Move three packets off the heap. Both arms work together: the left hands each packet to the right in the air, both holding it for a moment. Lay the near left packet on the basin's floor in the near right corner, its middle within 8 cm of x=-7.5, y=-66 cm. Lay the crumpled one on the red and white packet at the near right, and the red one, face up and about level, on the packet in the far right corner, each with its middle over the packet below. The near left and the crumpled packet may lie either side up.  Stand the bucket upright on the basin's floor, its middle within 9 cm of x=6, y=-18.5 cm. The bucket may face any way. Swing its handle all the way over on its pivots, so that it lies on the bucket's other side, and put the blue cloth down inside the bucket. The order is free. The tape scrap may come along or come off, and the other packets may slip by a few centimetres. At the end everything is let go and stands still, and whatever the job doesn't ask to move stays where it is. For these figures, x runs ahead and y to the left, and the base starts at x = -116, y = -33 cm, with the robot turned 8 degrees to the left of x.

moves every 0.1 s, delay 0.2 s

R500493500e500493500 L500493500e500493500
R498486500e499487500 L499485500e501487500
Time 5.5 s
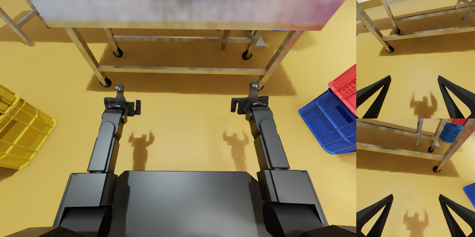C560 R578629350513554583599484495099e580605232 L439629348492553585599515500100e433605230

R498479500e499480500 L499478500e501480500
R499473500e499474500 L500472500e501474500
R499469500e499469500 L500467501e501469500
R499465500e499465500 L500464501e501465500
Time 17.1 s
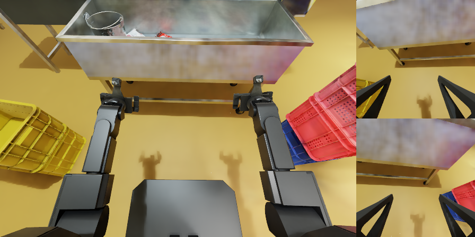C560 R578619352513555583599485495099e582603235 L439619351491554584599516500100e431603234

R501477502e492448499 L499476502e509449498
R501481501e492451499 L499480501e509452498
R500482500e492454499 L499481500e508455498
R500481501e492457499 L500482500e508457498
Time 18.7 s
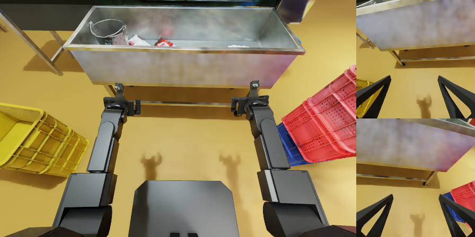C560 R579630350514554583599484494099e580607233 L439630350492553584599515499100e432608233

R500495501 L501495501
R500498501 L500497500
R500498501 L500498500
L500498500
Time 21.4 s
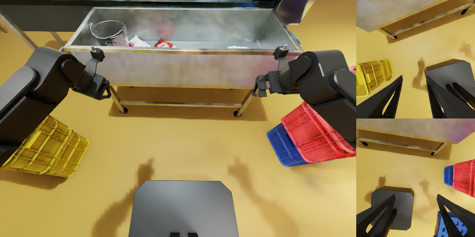C560 R580589330499595530599498510090e630556258 L434588329503596529593508464050e383554256

R507466477483497498500e509423510 L488461484486507507500
R510465478484497498500 L487461485486506506500
R512476489492500497500 L494479490491504503500
R510493495498501497500e502481497 L491492501499500504500
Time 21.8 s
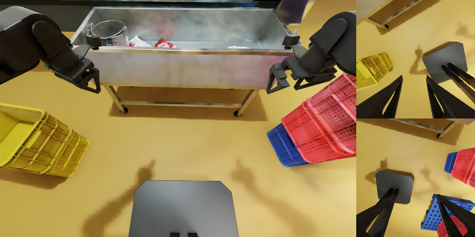C560 R581572320498600503599501517090e637521267 L435572320503600501587498450050e376521265

R506505494 L496504497
R505501496 L497503498
R504499497 L497501499
R504499497 L497501499
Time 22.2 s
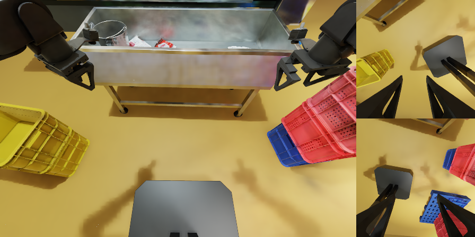C560 R583571319501600501599499517090e638513267 L434569321500600501586501449050e377513267

R504500497 L497501499
R502499498 L498500499
hold
hold
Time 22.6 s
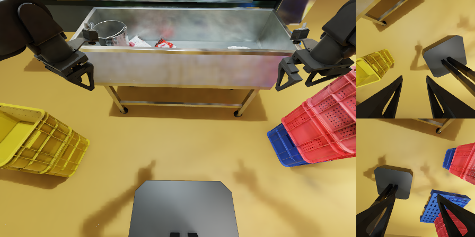C560 R584571319501600501599499516090e638513267 L434569320500600501586501449050e376513267

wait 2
B505500499
B510499499
B515499499
B518499499
B520499500
B520498500
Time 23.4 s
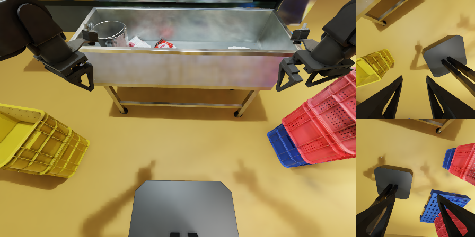C560 R584571319501600501599499516090e638513267 L434570321500600501586501449050e376513267

B520498499
B520498499
B520498500
B520498500
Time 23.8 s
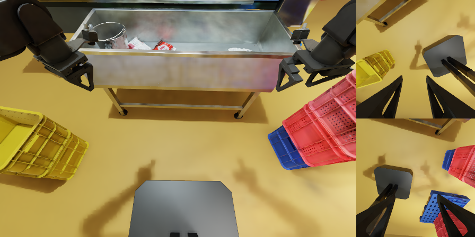C560 R584574317501600501598499518090e639516266 L434573317500600501587501450050e377517263

B520498499
B520498499
B520498500
B520498500
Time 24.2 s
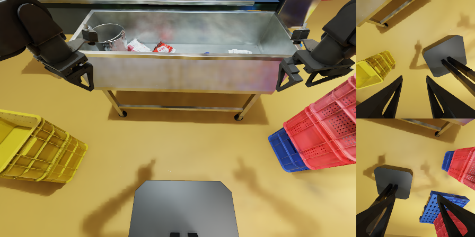C560 R584571317501600501599499516090e638513264 L434570320500600501586501449050e376514266

B520498499
B520498499
B521497499
B521497500
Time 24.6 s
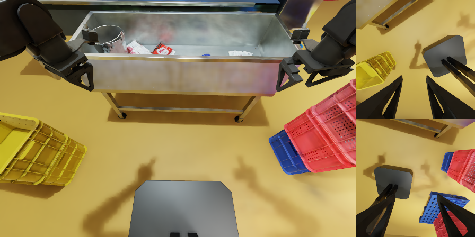C560 R586578323501600501599499517090e641520271 L436577324500600501587501450050e379520270

B521497500
B520498499
B520498499
B520498500
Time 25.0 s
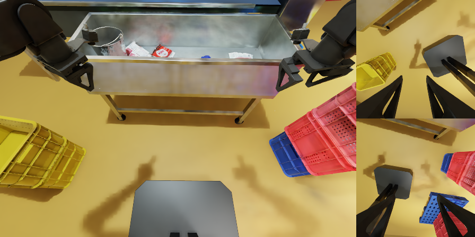C561 R583575319501600501599499516090e637518267 L433574322500600501586501449050e375518268

B520498500
B520498499
B520498499
B520498500
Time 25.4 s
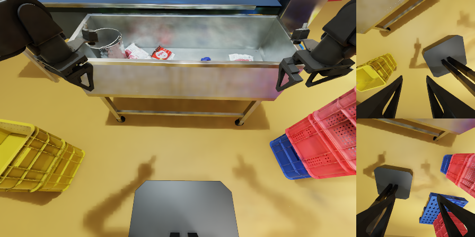C560 R581573321501600501599499517090e636515269 L431572322500600501587501450050e374515268

B520498500
B520498499
B520497499
B521497499
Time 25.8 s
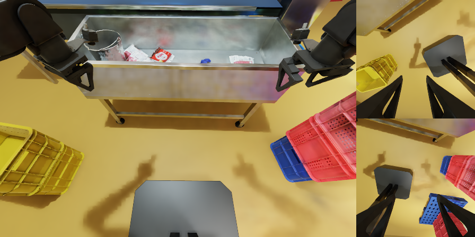C560 R579575318501600501599499517090e634517266 L429574319500600501587501450050e372518265

B521497500
B521498500
B520498499
B520498499
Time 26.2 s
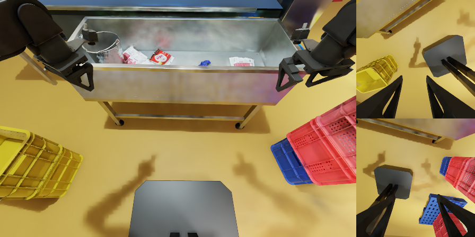C560 R586575318501600501598499518090e641517267 L436574318500600501587501450050e380518264

B520498500
B520498500
B520498499
B520498499
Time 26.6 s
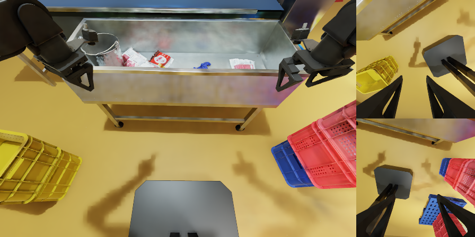C560 R587577321501600501599499517090e642519270 L437576322500600501586501450050e380519268

B520498500
B520498500
B520498499
B520497499
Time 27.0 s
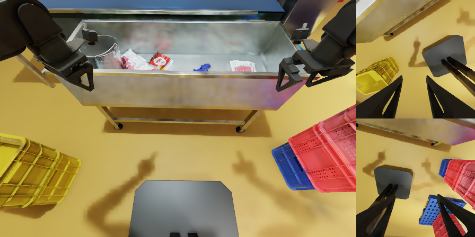C560 R582574318501600501599499517090e637516266 L432573319500600501586501450050e375516265

B520497500
B521497499
B521498499
B521498500
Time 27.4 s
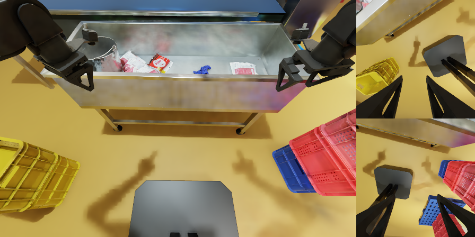C560 R582579322501600501599499517090e637521270 L433578323500600501586501450050e375522269

B520498500
B520498499
B520498499
B520498499
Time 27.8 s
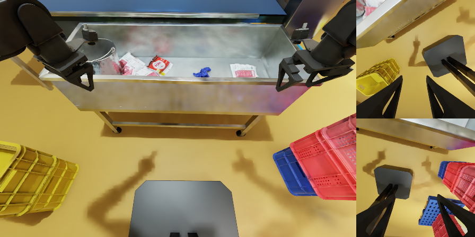C560 R584577316501600501599499517090e639520264 L434577317500600501586501449050e377520264

B520498499
B520498500
B520498500
B520498500
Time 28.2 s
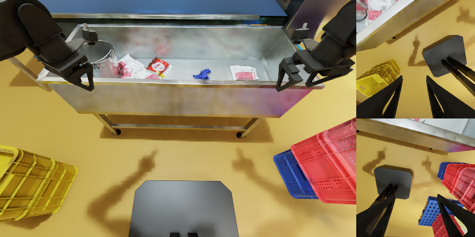C560 R585575318501600501599499516090e639517266 L435574320500600501586501449050e378518267

B520498499
B520497499
B520497499
B521497499
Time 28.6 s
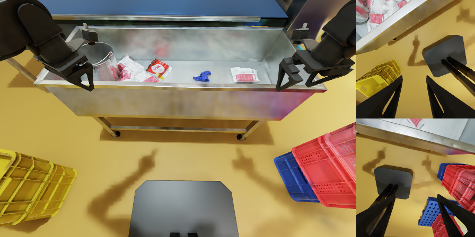C560 R583576317501600501599499517090e638518265 L433575319500600501586501449050e376519265

B521498500
B521498500
B520498499
B520498499
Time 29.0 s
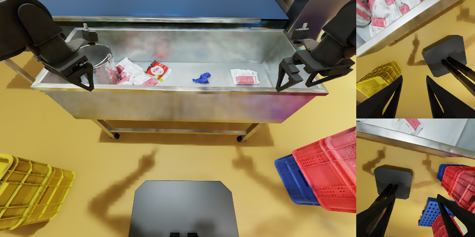C561 R581575317501600501599499517090e636517265 L431574318500600501586501450050e374518263

B520498500
B520498500
B520498499
B520498499
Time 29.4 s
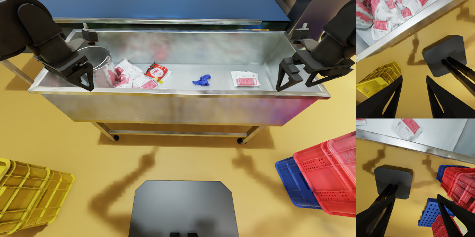C559 R583572321501600501599499517090e638515269 L433572321500600501587501450050e376515267

B520498499
B520498500
B521497500
B521497499
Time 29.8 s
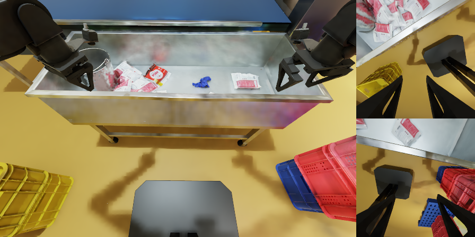C560 R582576319501600501599499516090e636519266 L432576322500600501586501449050e375519268

B521497499
B520498500
B520498500
B520498499
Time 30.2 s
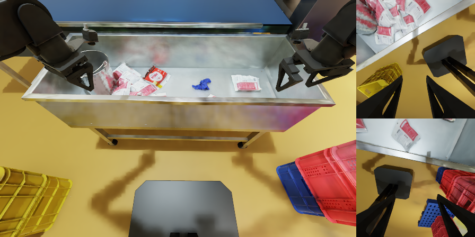C560 R581574320501600501599499517090e636516268 L431573321500600501586501450050e374516267

B520498499
B520498500
B520498500
B520498499
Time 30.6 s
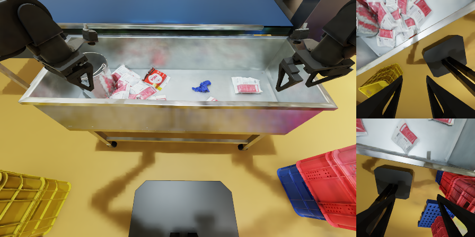C559 R583575320501600501599499517090e638517269 L433574321500600501587501450050e376517267

B520498500
B520498500
B520497499
B521497499
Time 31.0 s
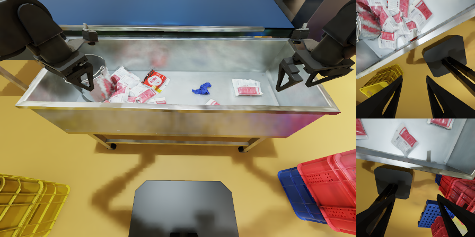C560 R583575315501600501599499516090e637517263 L433574318500600501586501449050e376517264

B521497500
B521498500
B520498499
B520498499
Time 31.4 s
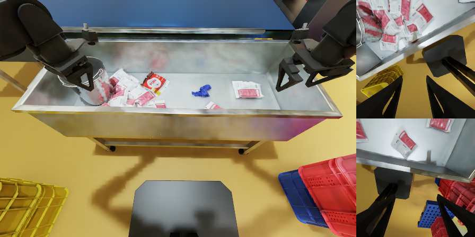C560 R584574318501600501599499516090e638516266 L434573321500600501586501449050e376516267

B520498500
B520498500
B520498499
B520498499
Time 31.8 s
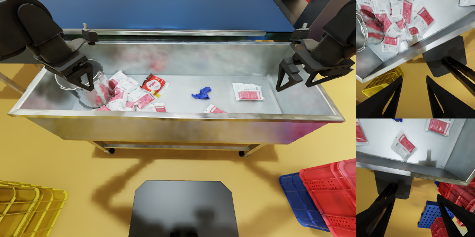C560 R582575317501600501599499516090e636517265 L432574320500600501586501449050e374517266

B520498499
B520498500
B520498500
B521498499
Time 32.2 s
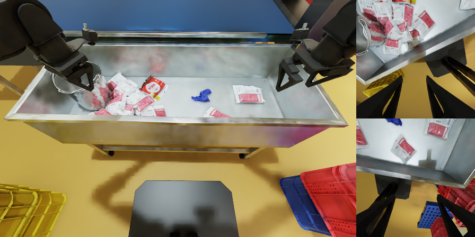C560 R584574318501600501598499517090e638516266 L434573318500600501587501450050e377516264

B521497499
B521497500
B520497500
B520498499
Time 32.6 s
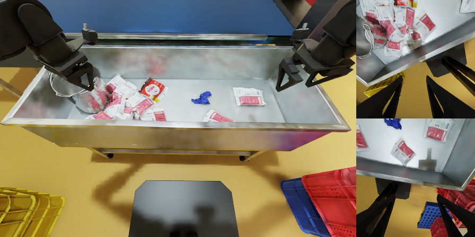C560 R584573321501600501599499517090e638515269 L434572322500600501586501449050e377515268

B520498499
B520498499
B520498500
B520498500
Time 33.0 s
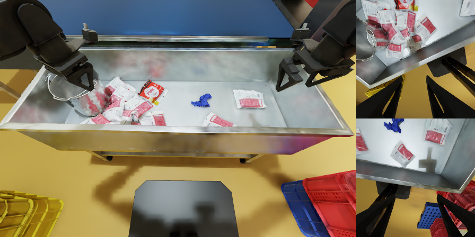C560 R581574319501600501599499516090e636517267 L431574321500600501586501449050e374517267

B520498499
B520498499
B520498500
B520498500
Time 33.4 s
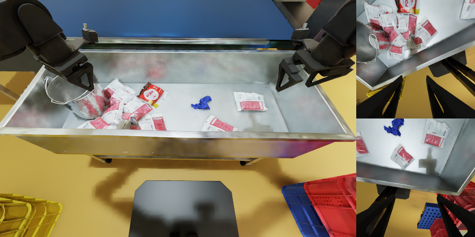C561 R583574318501600501599499516090e637516266 L433573320500600501586501449050e376516266

B520498499
B521498499
B521497500
B521497500
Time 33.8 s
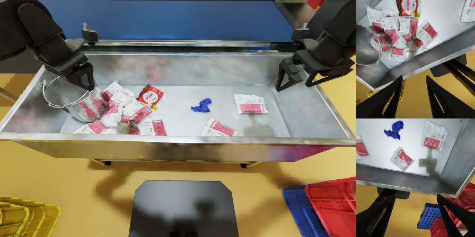C561 R583577316501600501599499517090e638519264 L434576316500600501587501450050e377520262

B520497499
B520498499
B520498500
B520498500
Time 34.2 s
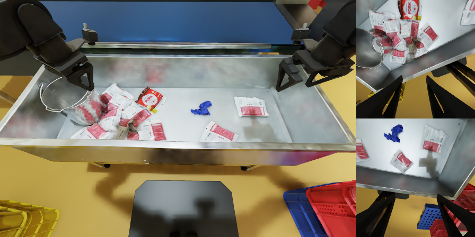C560 R581574319501600501598499517090e636516267 L431573320500600501587501450050e374516265

B520498499
B520498499
B520498499
B520498499
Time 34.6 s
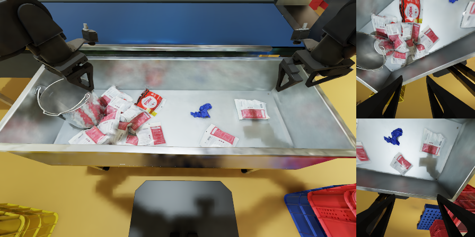C560 R582574317501600501599499516090e637516265 L432573319500600501586501449050e375516265

B520498500
B521498500
B521498500
B521498499
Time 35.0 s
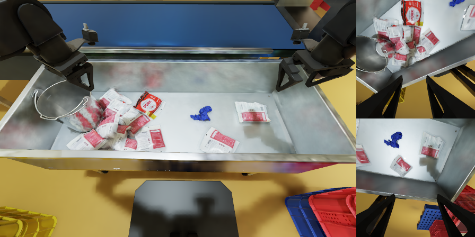C560 R583577320501600501598499518090e638519269 L433576319500600501587501451050e377520264

B520497499
B515498500
B510498500
B505498500
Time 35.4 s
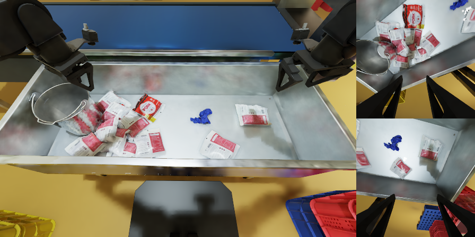C560 R581576321501600501599499516090e636518268 L431575323500600501586501449050e374518269

hold
hold
hold
L501510503504508501500
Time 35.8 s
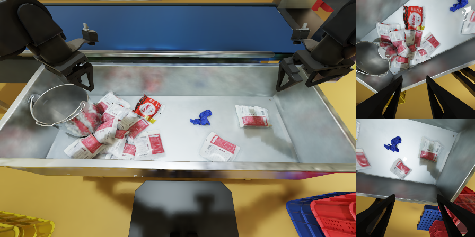C561 R587577318501600501599499517090e641519267 L437576320500600501586501450050e379520266

L503521505508514502500
L502530501506515503500
L502530500506516503500e501498502
L502527502508516503500e501496503
L499525502508516504500
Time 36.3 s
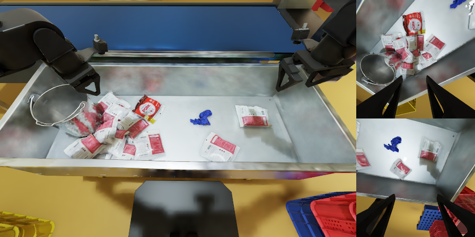C561 R586577318501600501599499517090e641519267 L438584322499599512575509434050e380521266

L501522504509515503500
L499526503508514503500
L500532499506515503500
L499530502507515504500
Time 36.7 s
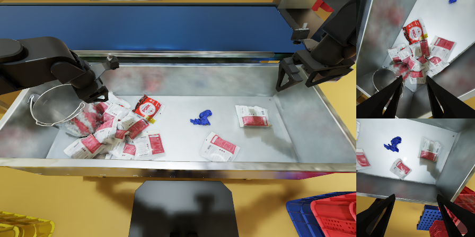C561 R586577318501600501599499517090e641519267 L440593325499596528556524420050e380522267

L501529502507515503500
L501530502507515503500
L503530502507515503500
L504530502507516503500
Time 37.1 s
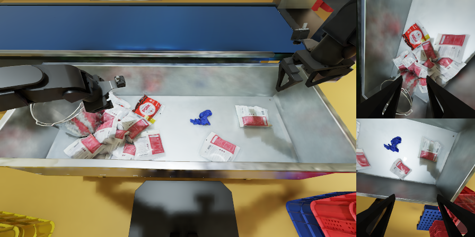C561 R586577318501600501599499517090e641519267 L440604327503591541534537414050e381526268

L504530502507516503500
L502531502507515503500
L502531502507515504500
L502531502506515504500
